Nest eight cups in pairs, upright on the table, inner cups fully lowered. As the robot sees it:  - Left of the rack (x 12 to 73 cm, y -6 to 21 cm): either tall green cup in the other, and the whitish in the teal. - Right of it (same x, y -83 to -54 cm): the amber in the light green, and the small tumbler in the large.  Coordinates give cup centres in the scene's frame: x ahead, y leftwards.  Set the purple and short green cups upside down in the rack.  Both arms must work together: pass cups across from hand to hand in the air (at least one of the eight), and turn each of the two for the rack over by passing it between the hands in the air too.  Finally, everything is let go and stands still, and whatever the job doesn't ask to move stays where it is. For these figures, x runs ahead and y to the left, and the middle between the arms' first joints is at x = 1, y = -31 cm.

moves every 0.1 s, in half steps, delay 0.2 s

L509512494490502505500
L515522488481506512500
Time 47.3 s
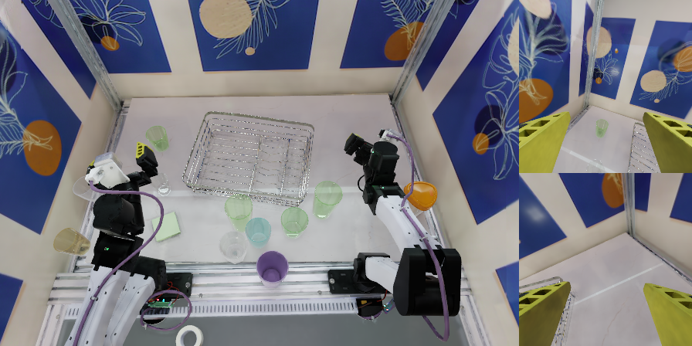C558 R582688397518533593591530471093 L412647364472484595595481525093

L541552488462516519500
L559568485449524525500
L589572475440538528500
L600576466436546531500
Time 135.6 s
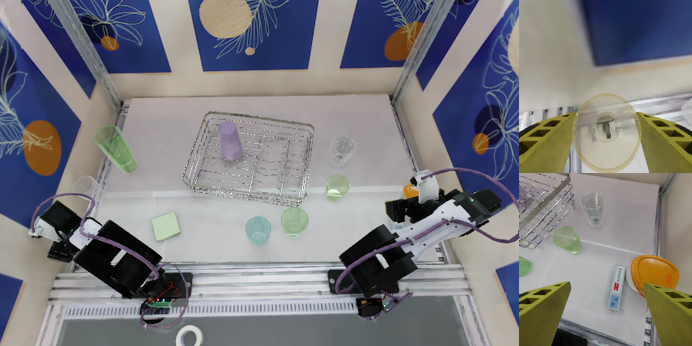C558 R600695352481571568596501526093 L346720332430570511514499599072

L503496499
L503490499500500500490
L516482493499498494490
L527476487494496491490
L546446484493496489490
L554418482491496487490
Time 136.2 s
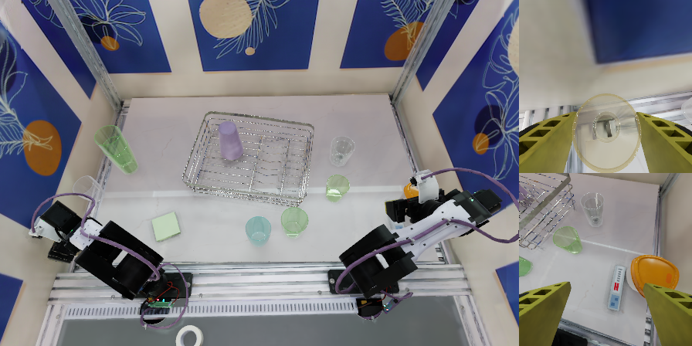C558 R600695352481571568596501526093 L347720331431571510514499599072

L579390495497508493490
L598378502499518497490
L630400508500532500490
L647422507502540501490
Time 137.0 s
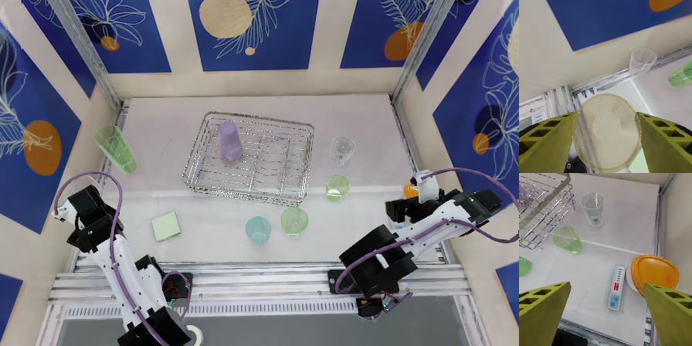C558 R600695352481571568596501526093 L379696336437570533543497590072

L580456508507520504490
L578450511512518507490
L593444521516528505490
L608438530517534503490
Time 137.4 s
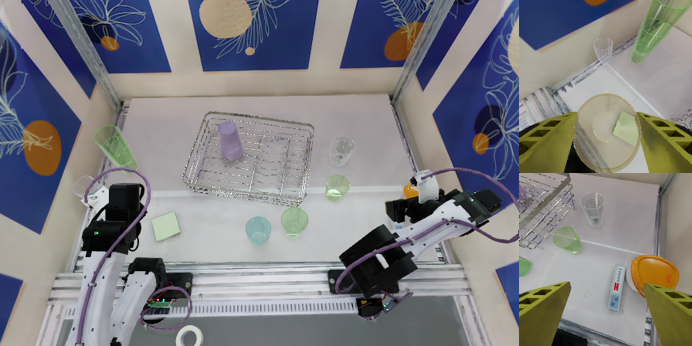C558 R600695352481571568596501526093 L402691342452570552570496571072

L641436539519548500490
L667434546518560497490
L683436544518568497490
L689432545518570495490
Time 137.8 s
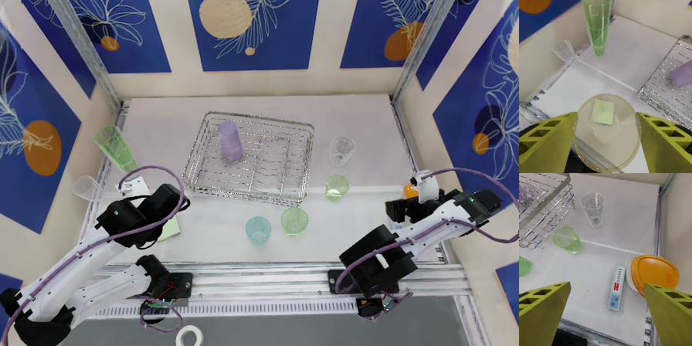C558 R600695352481571568596501526093 L424686347470569566589495546072

L694428544519574493490
L701426544519580493490
L704430541519584493490
L705426542519586493490
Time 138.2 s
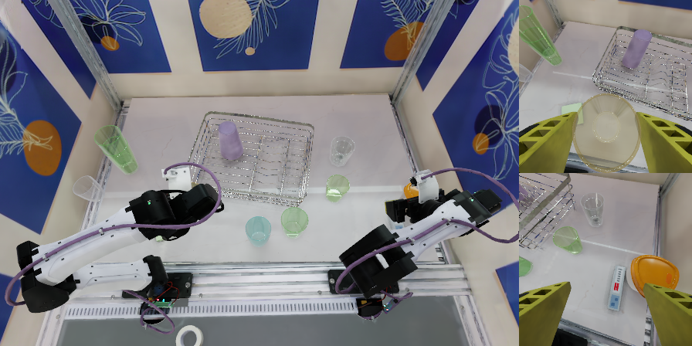C558 R600695352481571568596501526093 L452681354495567574599495512072

L710428538519588493490
L714428535517590492490
L712432532516590489490
L710432530516590489490
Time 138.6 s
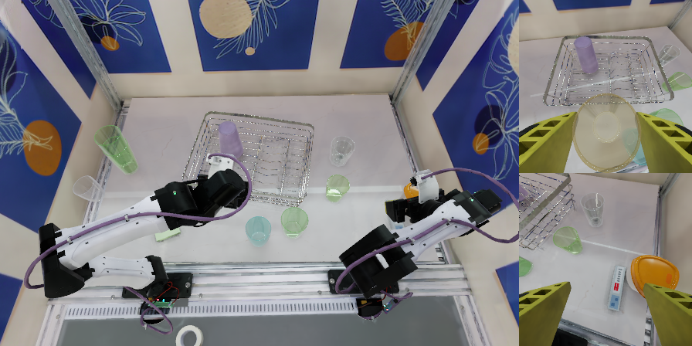C558 R600695352481571568596501526093 L484678360527565571595497468072

L706438530517588487490
L705442527517590487490
L699458521514590490490
L691470519510590492490
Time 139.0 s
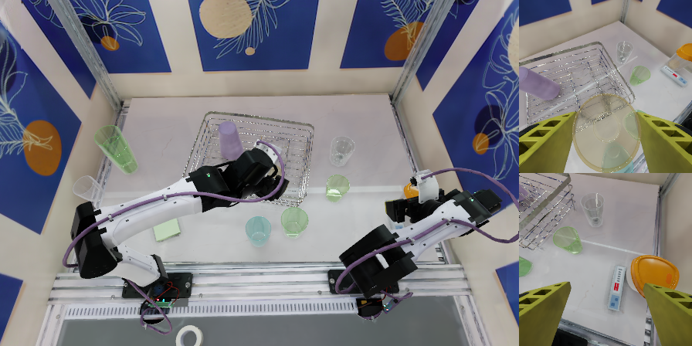C558 R600695352481571568596501526093 L512677365551565556575497434073

L688482517508588491490
L684490516509588489490
L677508519511582486490
L670524522512576484490
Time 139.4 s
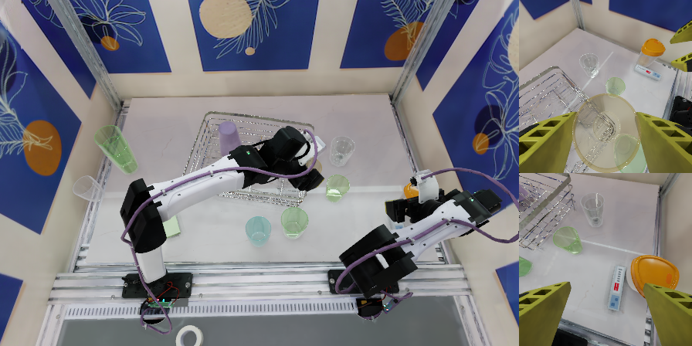C558 R600695352481571568596501526093 L537679370567565536549498413073

L627546516511556486490
L589560509509540486490
L543550499505524492490
L529526502505514489490
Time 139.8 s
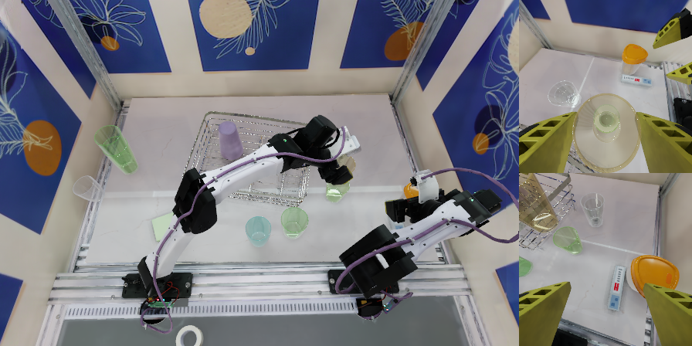C558 R600695352481571568596501526093 L561688375576562516521499402073

L522506502505510489490
L519500503504510490490
L519492503505510489490
L519490503505510489490
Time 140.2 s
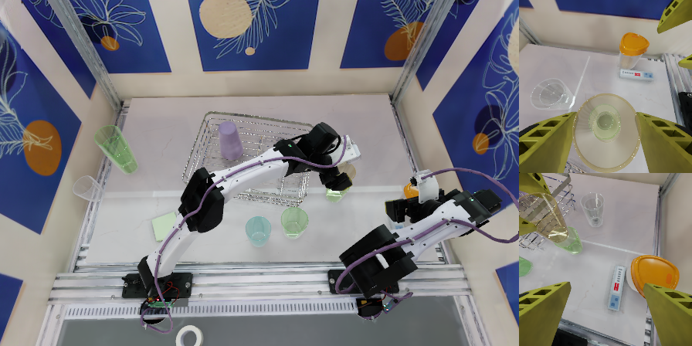C558 R600695352481571568596501526093 L563695375577563513517499402073

L519492503504508490490
L518494502504508490490
L515494502503506492490
L512492503502504494490
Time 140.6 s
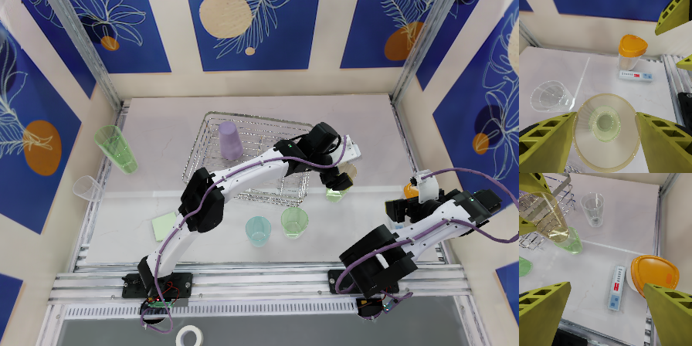C558 R600695352481571568596501526093 L564695375578562512516499401073

L507490504
L505488503
L503484502
L502484501
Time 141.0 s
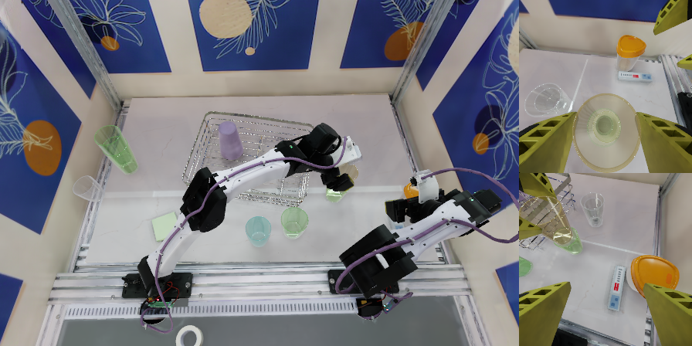C558 R600695352481571568596501526093 L565696375579560510513499401073

L500490500
L500496500
hold
hold
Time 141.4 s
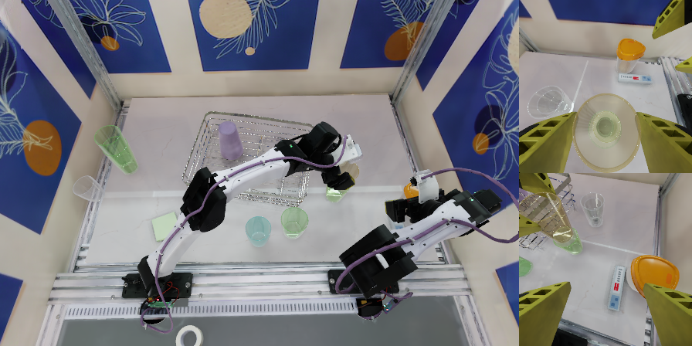C558 R600695352481571568596501526093 L565694375580559511513500401073

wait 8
L494508501
L491516504
L491516504
L491516504
L492510502
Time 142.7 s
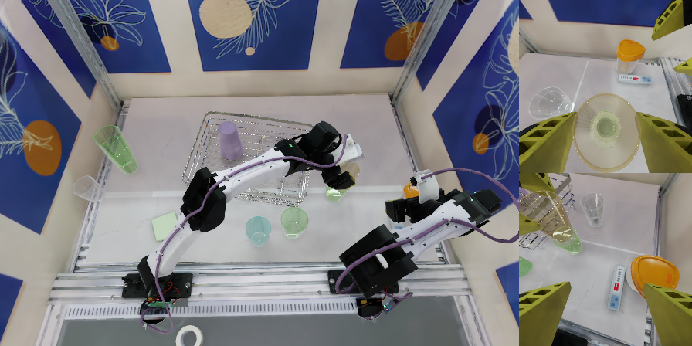C558 R600695352481571568596501526093 L566694375580559511513500401073

L494506501
L494504501
L499494502503502495490
L503496502504502493490
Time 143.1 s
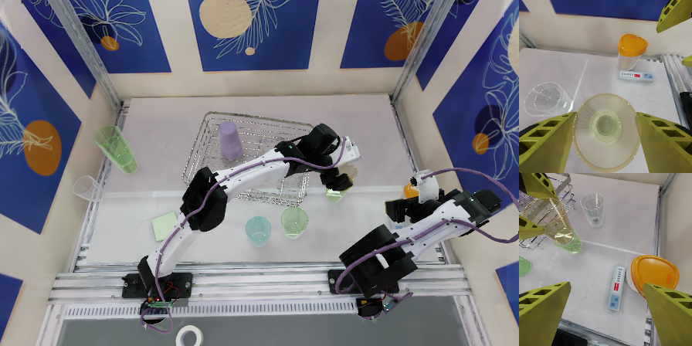C558 R600695352481571568596501526093 L565697376579561510514499401073

L506500502505502492490
L506518502505502492490
L507536500504502493490
L504536498
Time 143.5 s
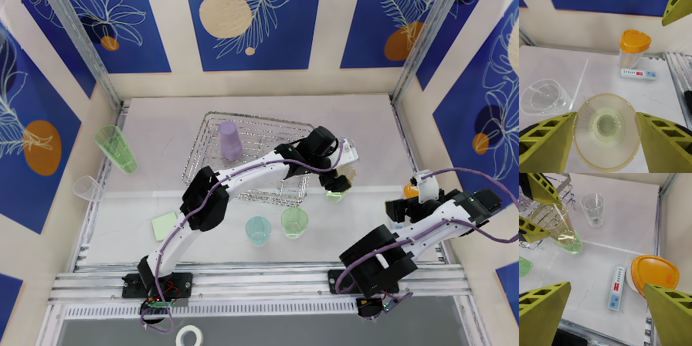C558 R600695352481571568596501526093 L565702377579560511514499401073

L504524498
L504512498502502497490
L500510496
L497510493
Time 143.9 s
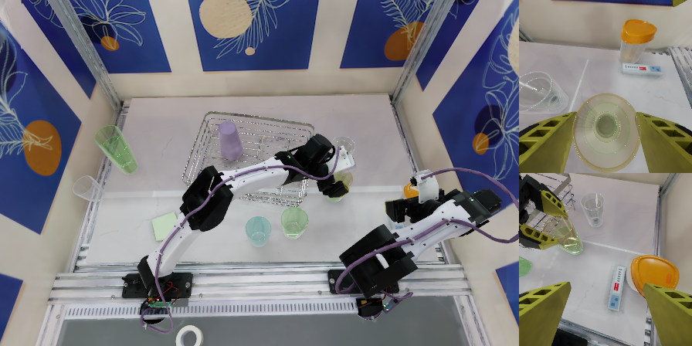C558 R600695352481571568596501526093 L565708376581558511514500401073

L497510493
L494512494
L494512494
L494512494497500505490
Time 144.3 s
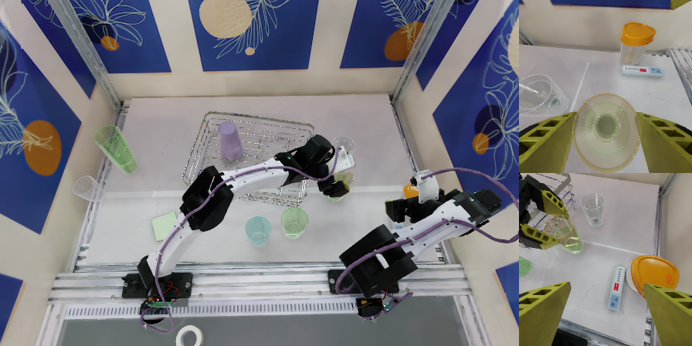C558 R600695352481571568596501526093 L565708376581557512514500401073

L494512494497500505490
L489506491496500507521
L485504490496502507521
L474498488495500511519
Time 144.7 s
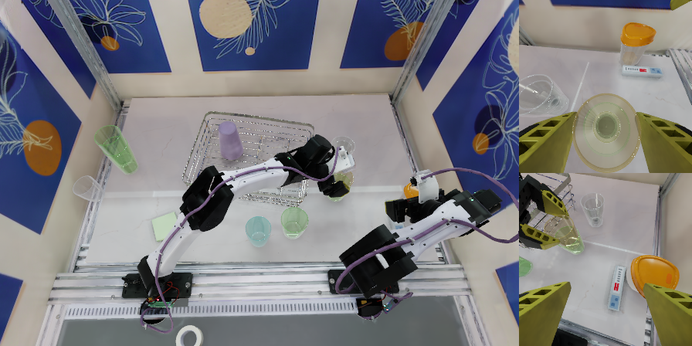C558 R600695352481571568596501526093 L565708377581557512514501401073

L467482489496500510500
L450444485496496510500
L433412482495492511500
L398400459495486518500
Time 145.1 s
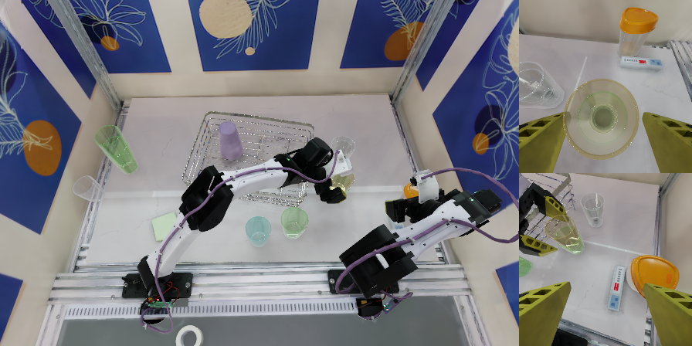C558 R600695352481571568596501526093 L562711374578562509513498401092

L366404439494478529500
L337438417492474540500
L331462408489470543500
L328500401487468546500
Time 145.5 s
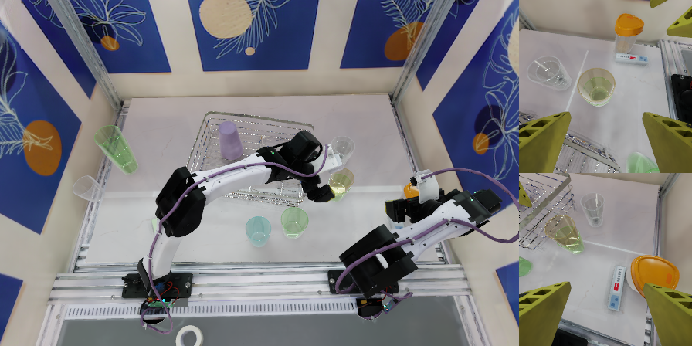C558 R600695352481571568596501526093 L546696368572568512518498402092

L331524394486468548500
L337542398487468546500
L340550404489470543500
L369552422492474535500
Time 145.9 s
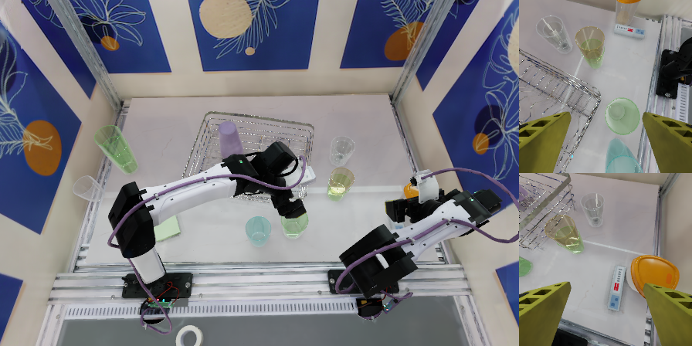C558 R600695352481571568596501526093 L518694350555582515531498405092

L396550437494478529500
L434538458496484521500
L454530471498490515500
L474514486501492510500
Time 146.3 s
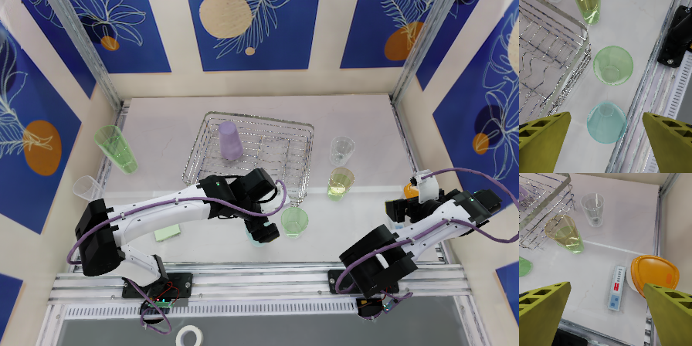C558 R600695352481571568596501526093 L502701339543589515537498407092

L484504492502492508500
L490496496502494504500
L492496497502494504500
L492496497501494506500
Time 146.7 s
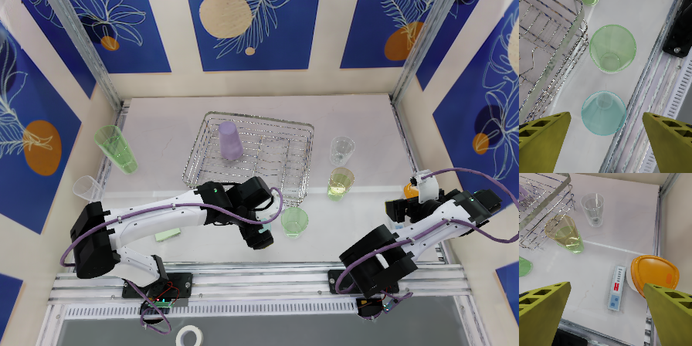C558 R600695352481571568596501526093 L498704336539591515539499408092

L492498497501494506500
L492498497501496506500
L496496500
L497494501
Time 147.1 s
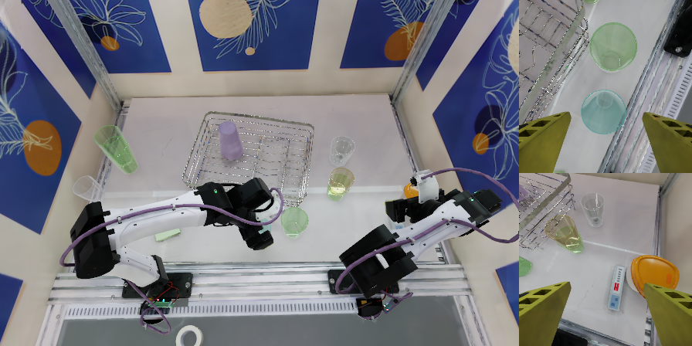C558 R600695352481571568596501526093 L498704336537591516540499408092

L502492501
L504492500
L508490503
L508490503
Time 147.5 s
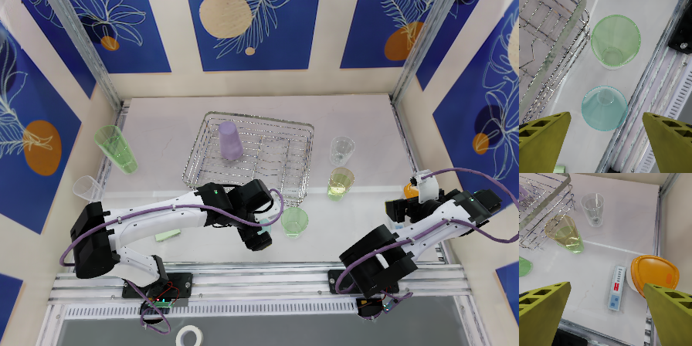C558 R600695352481571568596501526093 L496705336535592516541500409092

L506492502
L502498501
hold
hold
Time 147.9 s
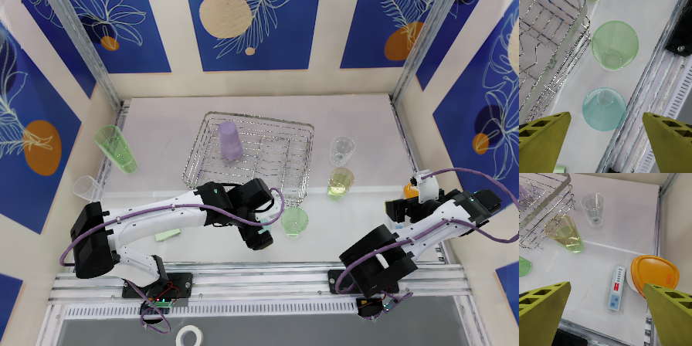C558 R600695352481571568596501526093 L497703336536592517541500409092

L507520507501500498500
L513538513500502496500
L513554513502500494500
L508570510
L498568503499500502500
L496558502498500503500
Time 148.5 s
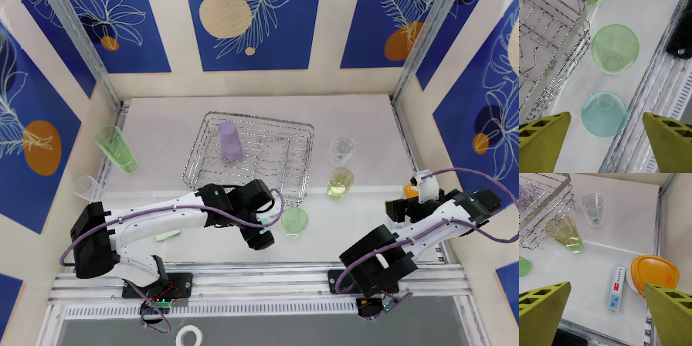C558 R600695352481571568596501526093 L498707337538591518541500409092

L498546503
L498538503
L496534502
L496534502
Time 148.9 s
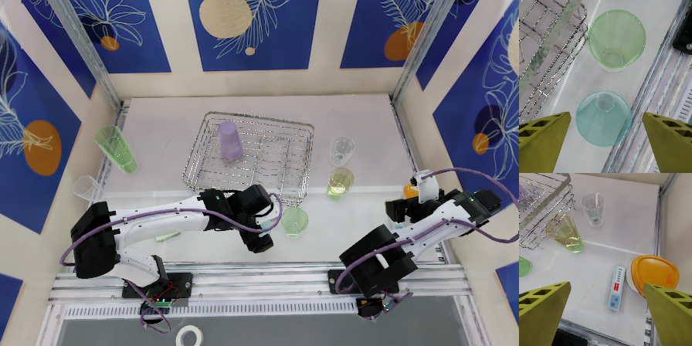C558 R600695352481571568596501526093 L498710336539591518541500409092

L494534501
L494534501
L494530501
L498516503
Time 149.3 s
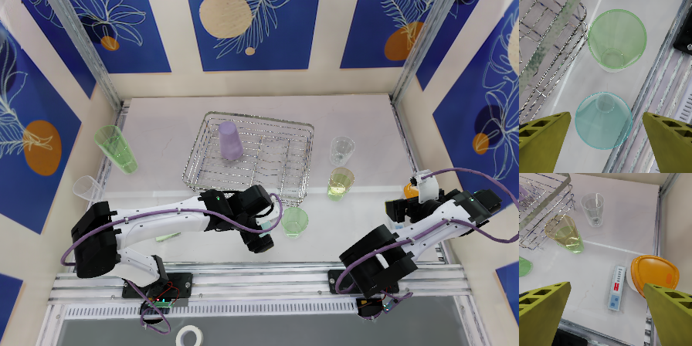C558 R600695352481571568596501526093 L498711337538591518541500409092

L501504503500500500460
L501500503500502500460
L500500500500502500460
L498500499500502500460
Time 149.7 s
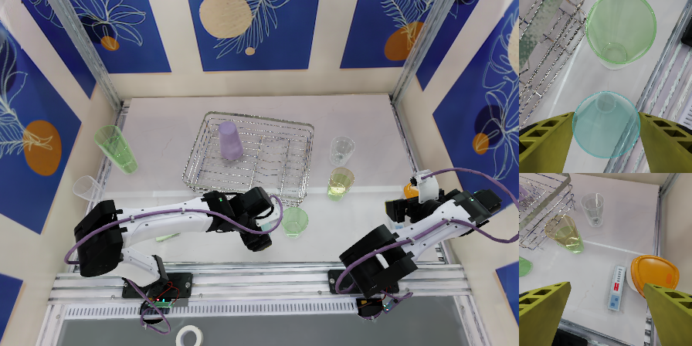C558 R600695352481571568596501526093 L498714337537591517541501409075

L498502499500502500460
L498494499
L496488500
L487476499498498503490
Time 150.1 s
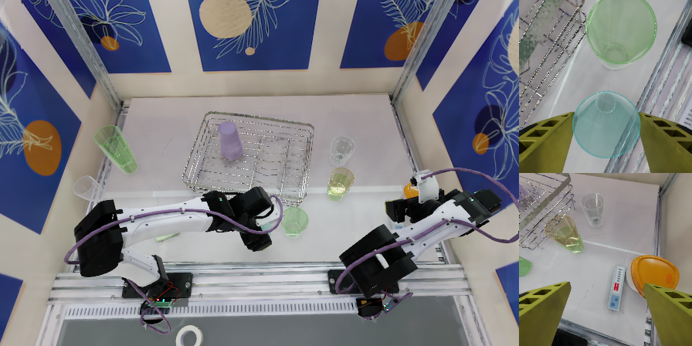C558 R600695352481571568596501526093 L498714337537591517541501409075

L481462497498496506490
L460432496497488508490
L444404498498480506490
L396402501500462504490
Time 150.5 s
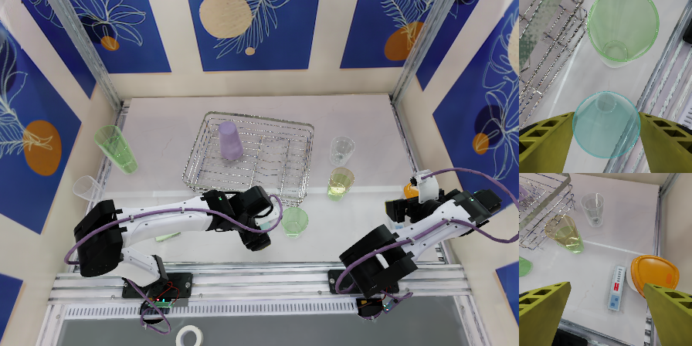C558 R600695352481571568596501526093 L496713336534593516541500409075

L348414501500446507490
L317434505497438508490
L309456507495438508490
L315476516495438508490
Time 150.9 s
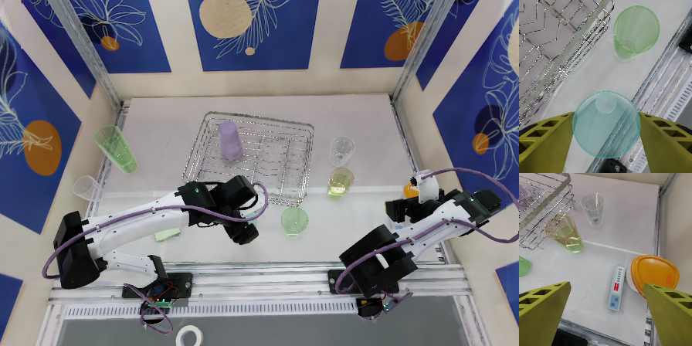C558 R600695352481571568596501526093 L484700338533592522555500416075

L327482523494440506490
L339492550498440503490
L348500572500440500490
L351506586503440499490
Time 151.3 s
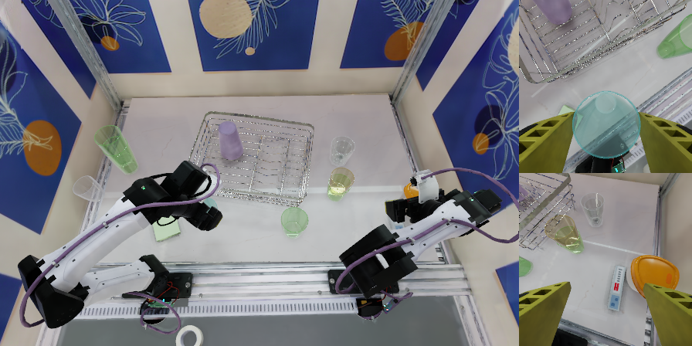C558 R600695352481571568596501526093 L455694346523591534582500443075

L356506594508442495490
L357510606512438496490
L359514615515436498490
L381534607512444500490
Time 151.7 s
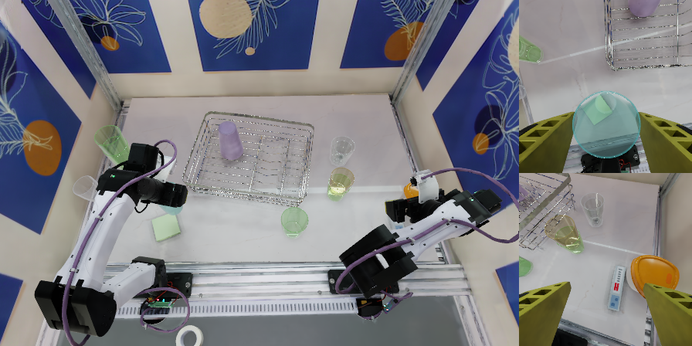C558 R600695352481571568596501526093 L423697362504592540599501488075

L399548597509450501490
L429550576509462501490
L450552556507470500490
L476538530507484500490
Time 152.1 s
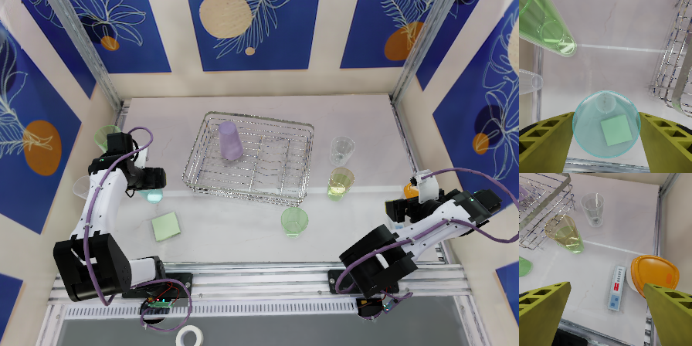C558 R600695352481571568596501526093 L407705375495592538599501511075

L492526516507492500490
L497512508506494502490
L498504506506494502490
L498496506506494502490
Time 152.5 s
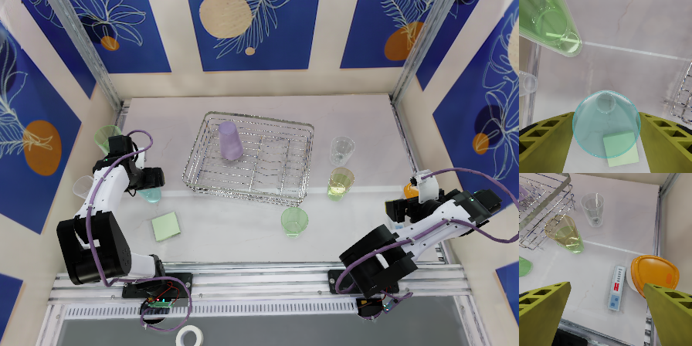C558 R600695352481571568596501526093 L404714378493592538598500518075

L498494506504494500490
L499496502504494500490
hold
L500496500
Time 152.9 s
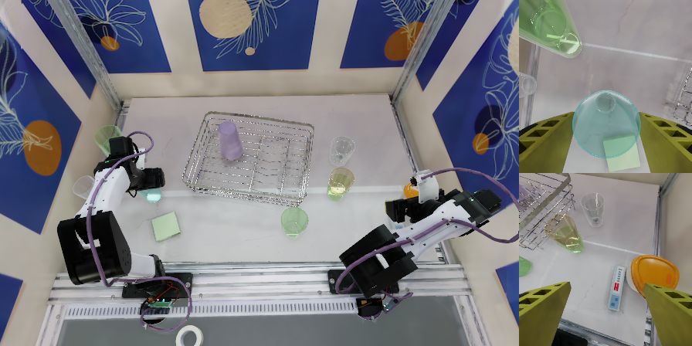C558 R600695352481571568596501526093 L404714379493592539598500518075

L501496498
L500496496
L499496497
L499496497
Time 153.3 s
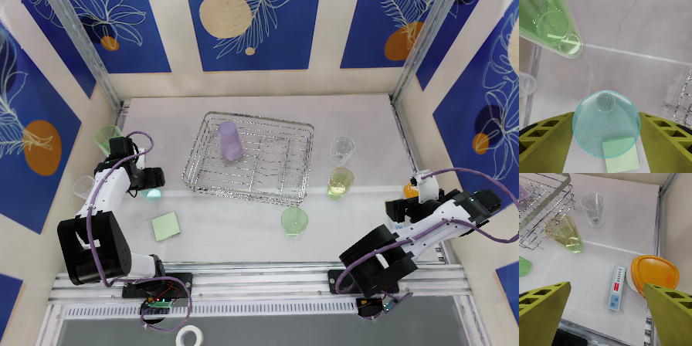C558 R600695352481571568596501526093 L403714379492591540598499520075

L499496497
L499496497
hold
hold
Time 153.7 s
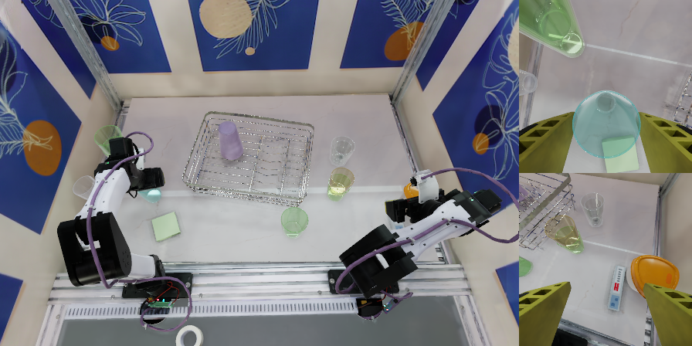C558 R600695352481571568596501526093 L403714379492591540598500521075

hold
hold
hold
R482498491493500500460 L501494498498502499519
R464496482486502500460 L502488497498502499519
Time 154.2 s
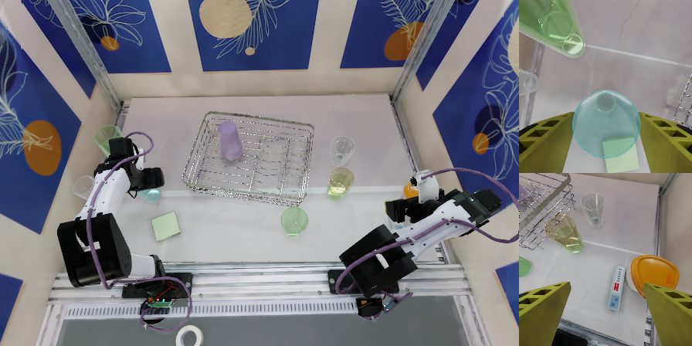C558 R600695352481571568596501526093 L403714379491591540598500521075

R435494471478500498462 L503476492496502500517
R410494462470500495482 L501464487496500500500
R397494464470500491491 L493432489497496501500
R397496468472502485500 L483406489501490503500
